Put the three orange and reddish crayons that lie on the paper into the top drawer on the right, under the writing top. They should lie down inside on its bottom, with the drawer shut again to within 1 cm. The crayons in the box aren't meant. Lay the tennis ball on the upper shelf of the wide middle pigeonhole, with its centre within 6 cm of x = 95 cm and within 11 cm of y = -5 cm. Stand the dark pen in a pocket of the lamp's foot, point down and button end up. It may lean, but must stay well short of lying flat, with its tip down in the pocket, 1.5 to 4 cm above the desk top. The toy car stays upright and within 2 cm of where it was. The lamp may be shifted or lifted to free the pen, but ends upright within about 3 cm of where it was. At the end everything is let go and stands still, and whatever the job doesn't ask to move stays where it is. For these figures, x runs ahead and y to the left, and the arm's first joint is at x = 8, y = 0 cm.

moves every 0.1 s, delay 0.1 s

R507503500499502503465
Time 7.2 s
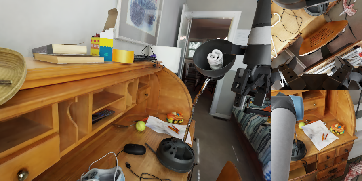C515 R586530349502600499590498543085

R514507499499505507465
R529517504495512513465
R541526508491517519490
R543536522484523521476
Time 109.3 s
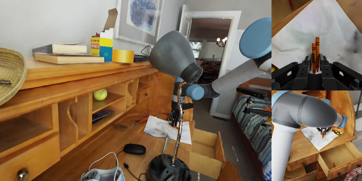C515 R576608468501600499419500442016

R500494502
R500495502
R500496502
R500498501
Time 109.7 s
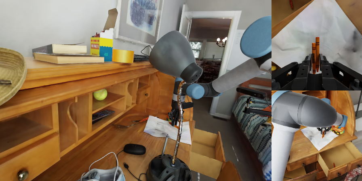C515 R576607468500600500419500442016

hold
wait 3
R507499498500499500490
R514496496
R532492490501497500490
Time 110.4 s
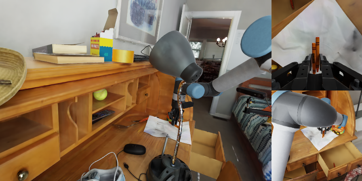C515 R577606468500600500419500441016

R547488485502496500490
R564488479503495500490
R575490475504495500490
R582494473504494500490
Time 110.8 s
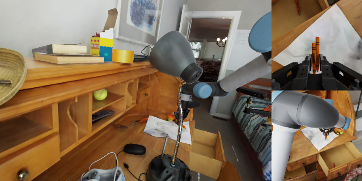C515 R589603465500600502421501439016

R586498471504494500490
R586507472504493499490
R585515472503493499490
R576531476502492498490
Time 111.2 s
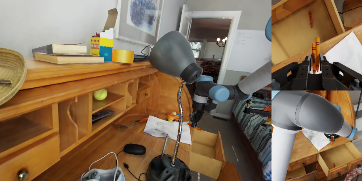C515 R610603459500600505425503435016

R567544480501492497490
R549560488501492497490
R534572494500493497490
R521580498500495498490
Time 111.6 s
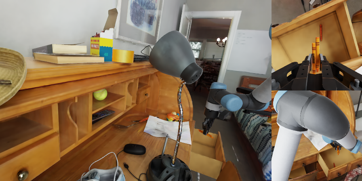C515 R625614455502600507429506430016

R512585500499497499490
R507586501
R505586501
R503577501
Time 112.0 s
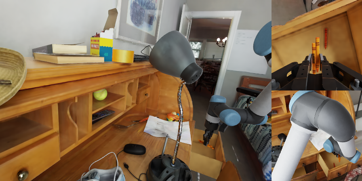C515 R627633456502600507431506428016

R503569501
R502553501
R501540500
R501526499
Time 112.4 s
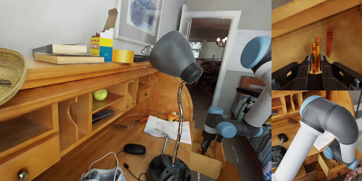C515 R628648457502600507431506428016

R500516499
R500510498
R500507498
R500505498
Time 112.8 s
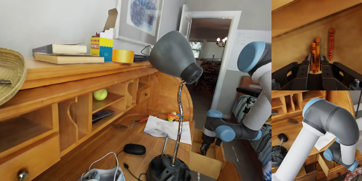C515 R628651457502600507431506428016

R500504498
R500503499
R500502499
hold
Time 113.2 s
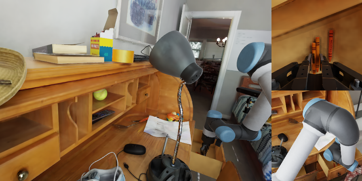C515 R628652457502600506431506428016

hold
hold
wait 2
R500500500500500500514
R500500500500500500512
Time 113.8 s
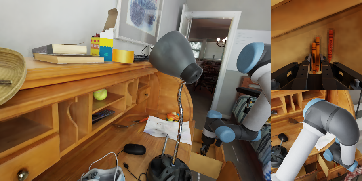C515 R628652456502600506431506428016

R500500500500500500512
R500500500500500500512
R500500500500500500509
hold
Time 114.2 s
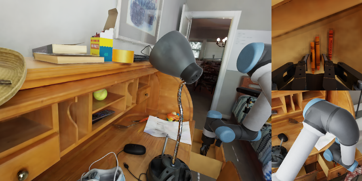C515 R628652456502600506431506428028

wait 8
R500499500
hold
R500490500
R500480499
R499456497
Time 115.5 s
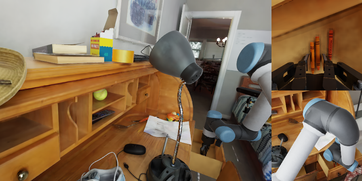C515 R628651456502600506431506428028

R498436496
R498419494
R497409493
R497418493
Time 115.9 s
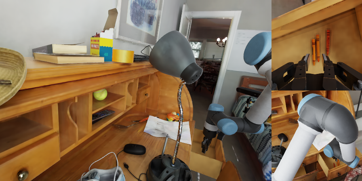C515 R628636456502600506431506428028

R497430494
R498452495
R498470496
R499484497
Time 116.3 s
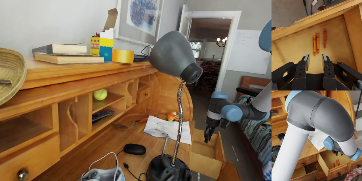C515 R627621455502600506431506428028

R499492498
R499496499
hold
hold
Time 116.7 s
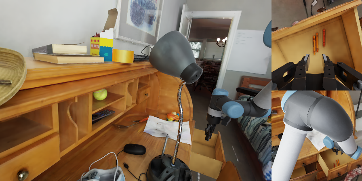C515 R627618454502600506431506428028

R500503500
R500503500
R501503500
R501503500
R501502500
hold
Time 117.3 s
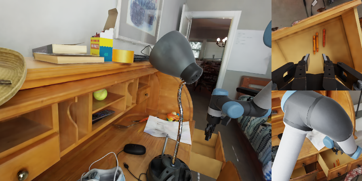C515 R627618454502600506431506428028

hold
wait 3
R506499493501499503492
R512497487502498507492
R527494471504495516492
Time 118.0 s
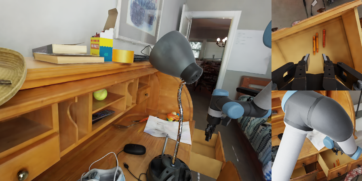C515 R628619453501600506431505428028

R540491457506493524490
R552494445507490533500
R559499436508488539500
R554514438507487544500
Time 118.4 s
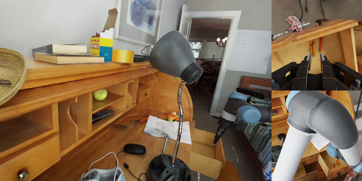C515 R639618442479598508436493423019

R546529441507486547500
R527540454506487544500
R511547466504489541500
R497539481503492531500
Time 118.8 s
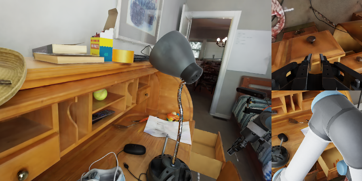C515 R649626429444583506453474416018

R487529492502495521500
R482518501501497513500
R479510506501498507500
R472505512501499503500
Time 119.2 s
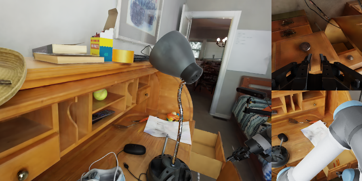C515 R646633427430572505461468414018

R465502516
R456500520
R449500523
R444499525
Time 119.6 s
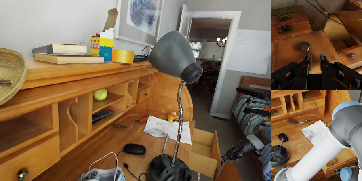C515 R638634430430571505462468413018

R441499527
R439499527
R438499528
R441499527
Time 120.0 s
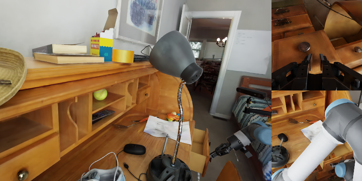C515 R624634437430571505462468413018

R444499525
R453499521
R461499518
R471499513
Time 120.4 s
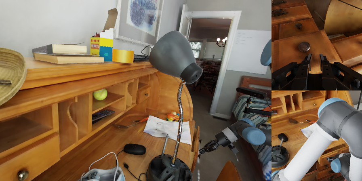C515 R611634442430571505462468413018

R479499509
R487499506
R492499504
R495499502
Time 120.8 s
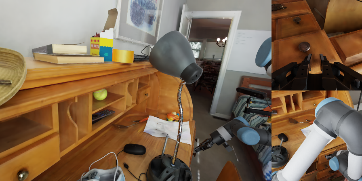C515 R607634444430571505462468413018

R496499502
R497499501
R498499501
R498499501
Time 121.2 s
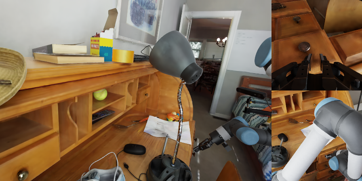C515 R607634444430571505462468413018

hold
hold
hold
hold
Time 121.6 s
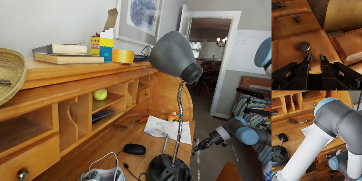C515 R606634444430571505462468413018

hold
R505496500
R510491499
R517478493500501500532
R523467486500501499532
R520454470501502497532
R515445456501503494532
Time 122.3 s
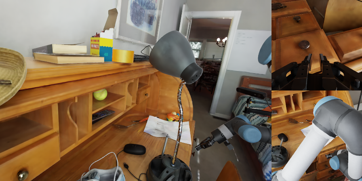C515 R610628442430571505461468413029

R502439442502504492521
R490437433502504491506
R477438427503504490500
R467441424504504490500
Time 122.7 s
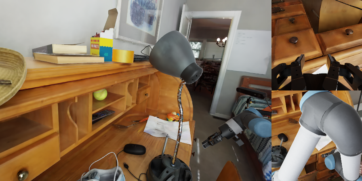C515 R610613429434575509457472414050

R460445422504503490500
R455448421505503490500
R452451420505502491500
R450454420505502491500
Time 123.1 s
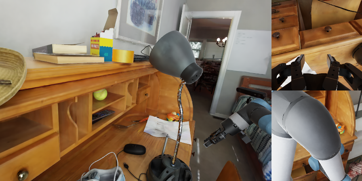C515 R599600410441580513453479414050

R448456419506502491500
R447457419506502492500
R446458420507502493500
R445459420507502494500
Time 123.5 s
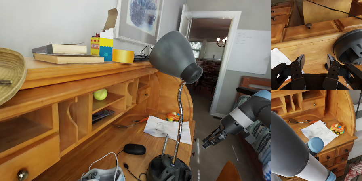C515 R586589391447583517451487414050

R442461422509503497500
R440464423511503500500
R435469431513505506500
R432474438516506511500
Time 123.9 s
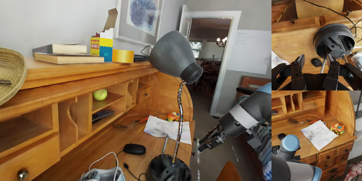C515 R572580373449583525449495414050

R439481452515506513500
R448486465513505513500
R464492477509504510500
R478495487506502506500
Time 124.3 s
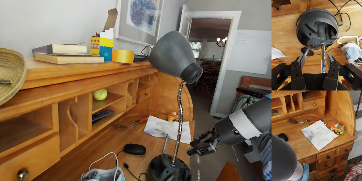C515 R557575362443573536446499416050

R489498494503501503500
R495499498
hold
hold
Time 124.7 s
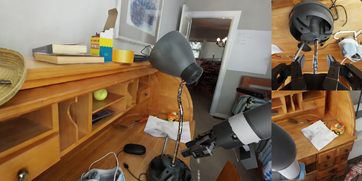C515 R554575360441571538445500416050

hold
hold
hold
hold
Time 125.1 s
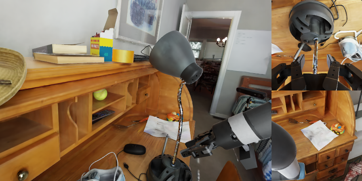C515 R554575360441571539445500417050

hold
R498503502502500503500
R496506503504501506500
R490513508508501513500
R485519511512500518500
R482522513512500519500
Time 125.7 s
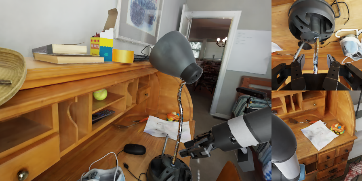C515 R553577362437565542444500417050

R481523513512500517500
R484519510508500512500
R487514508505500508500
R491509505503500504460
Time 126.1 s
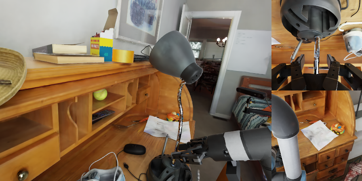C515 R548581365429552548444500417050

R495505502501500502460
R497503501501500501460
R499502500
R499501499500500501461
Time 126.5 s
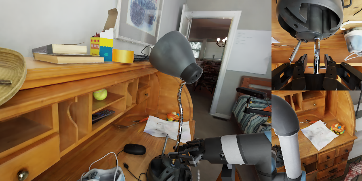C515 R547583366428550548444500417024

R499501499500500500476
R500500499500500500489
R500500499500500500489
R500500500500500500489
